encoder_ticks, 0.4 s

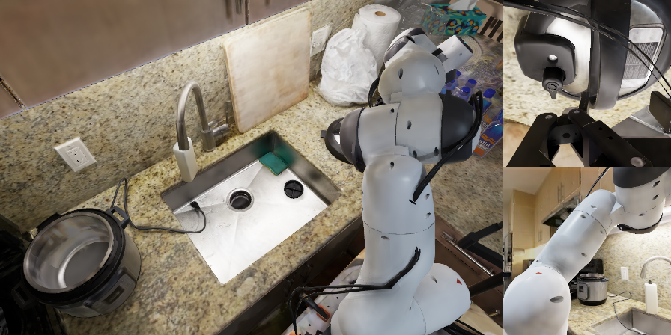R joints -23 37 -51 -93 55 101 -121, 388 -533 139, 35 24 -90, -55 83 1, 60. Camera 102 296 889, 44 -40 -80, -67 -74 0
1791,2468,1469,988,2670,3198,668,60

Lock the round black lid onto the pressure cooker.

1804,2491,1485,972,2697,3239,671,60
